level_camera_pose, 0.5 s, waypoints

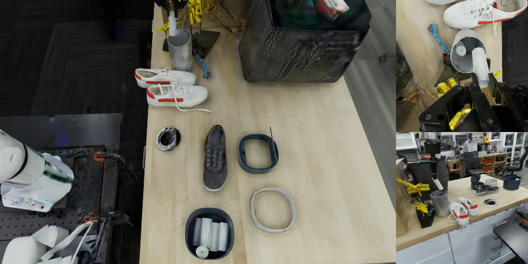R -93 586 759, 1 99 12, -99 -1 15, 22. Camera 845, -1 89 46, 100 1 0
R477646440501599512401499515022

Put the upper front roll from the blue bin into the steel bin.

R481649446502599513401500516000
